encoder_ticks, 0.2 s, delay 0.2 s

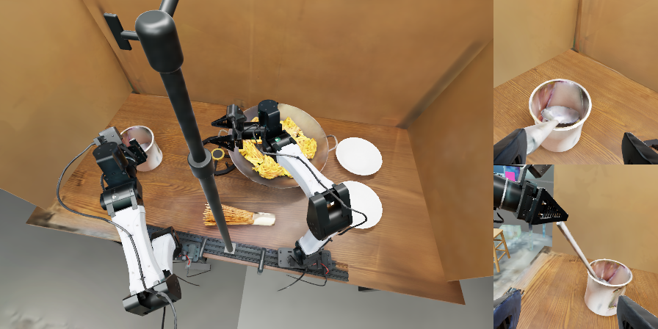R joints 28 92 78 5 -65 -13, 303 89 390, -6 100 -5, 100 6 7, 62. L joints 26 43 60 -36 -2 -8, 246 369 379, 83 45 -33, 51 -85 14, 57. Camera -164 -45 984, 51 3 -86, 6 -100 0
2365,3098,2938,2102,1308,1895,62,2347,2539,2732,1633,2025,1953,57

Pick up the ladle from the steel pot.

2433,3189,3103,2023,1337,1788,62,2399,2518,2724,1651,2053,1935,58
